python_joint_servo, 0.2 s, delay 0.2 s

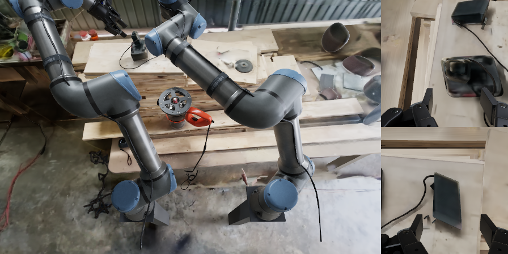R joints -44 -122 -48 -82 78 39, 677 131 483, 36 7 -93, 9 -99 -4, 71. L joints -63 -125 -34 -120 57 114, 727 360 515, 12 -55 -83, -99 -10 -8, 58. Camera -152 32 1139, 48 2 -87, 0 -100 -2
right.servo_j([-0.766, -2.124, -0.832, -1.437, 1.363, 0.673])
right.gripper.move(0.071)
left.servo_j([-1.104, -2.185, -0.593, -2.096, 0.992, 1.988])
left.gripper.move(0.058)

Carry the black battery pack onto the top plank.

right.servo_j([-0.814, -1.942, -0.955, -1.485, 1.377, 0.627])
left.servo_j([-1.027, -2.028, -0.712, -1.958, 1.035, 1.869])
